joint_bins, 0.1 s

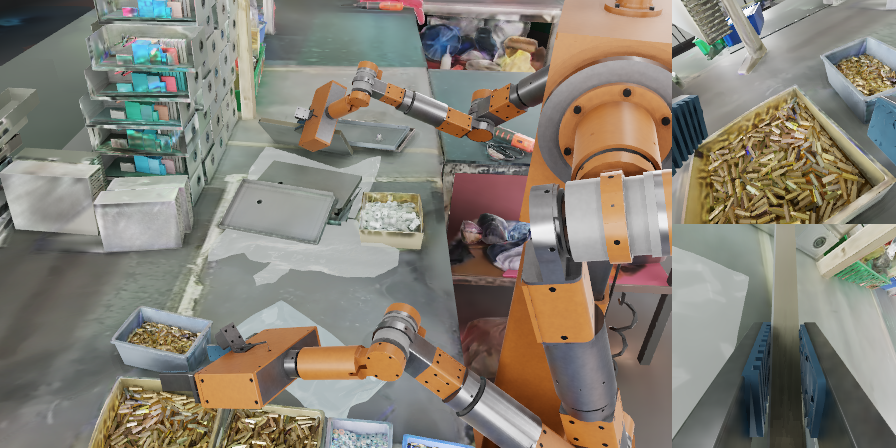R joints 137 -68 -119 -81 -8 79 2, 673 -458 111, 71 -47 -53, -1 -76 65, 14. L joints -70 -98 99 -140 13 52 20, 464 394 144, 93 1 -36, -11 -94 -32, 88. Camera 75 867 760, 30 -78 -55, -94 -35 0

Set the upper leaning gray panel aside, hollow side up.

128 128 130 127 132 127 128 83 128 128 128 128 128 128 128 255
